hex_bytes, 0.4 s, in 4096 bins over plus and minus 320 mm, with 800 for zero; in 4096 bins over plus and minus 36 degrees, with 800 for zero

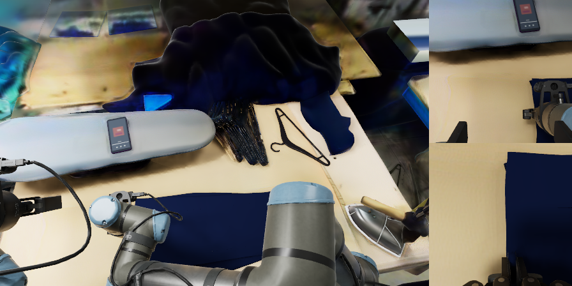R -280 949 296, -2 99 17, 99 0 14, 9. L -396 583 241, -5 88 47, 99 -1 14, 87. Camera 1013, 0 82 57, 100 0 0

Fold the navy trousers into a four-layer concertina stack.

848867652800800800FFF800800800800800800007
